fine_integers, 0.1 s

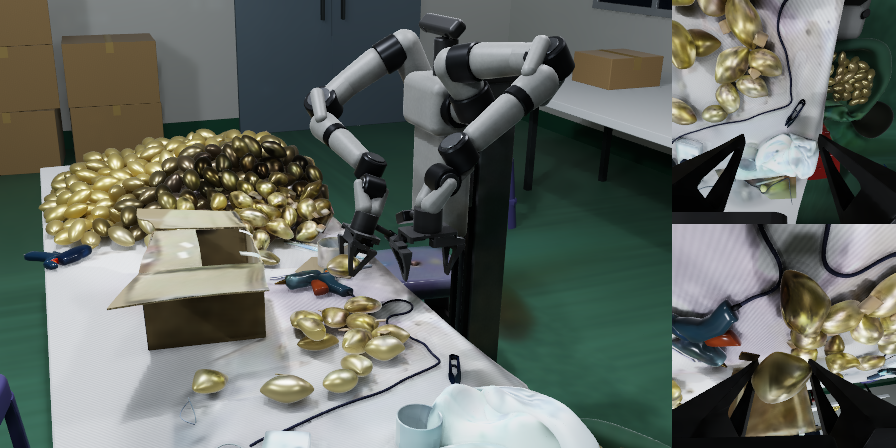R 313 197 109, 36 7 -93, 6 99 10, 60. L 247 458 195, 0 2 -100, -100 -1 0, 89. Camera 910 1764 828, -32 -88 -34, -94 34 0
31288,19717,10944,1151,27663,1206,5971,24683,45756,19506,-22174,22015,192,8905

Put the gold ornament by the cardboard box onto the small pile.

27309,25352,10661,2197,27414,1388,5323,24678,45766,19489,-22164,22015,194,8905
